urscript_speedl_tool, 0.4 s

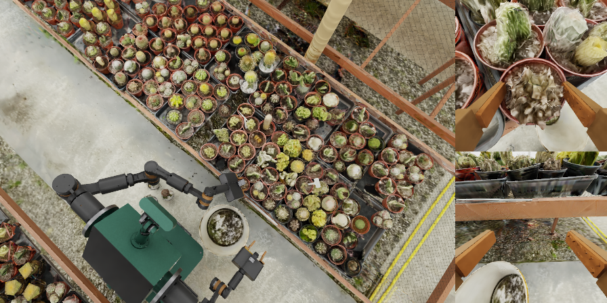R 167 1478 -166, 62 37 69, 74 2 -67, 72. L 81 1422 168, 59 78 22, 36 -1 -93, 57. Camera 2204, 0 97 24, 100 0 0

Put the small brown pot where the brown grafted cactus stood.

speedl(in_tool([0.000, 0.000, 0.000, 0.00, 0.00, 0.00]), a=5) # right
rq_move(3) # right
speedl(in_tool([0.001, 0.002, 0.000, 0.00, 0.01, 0.00]), a=5) # left
rq_move(198) # left
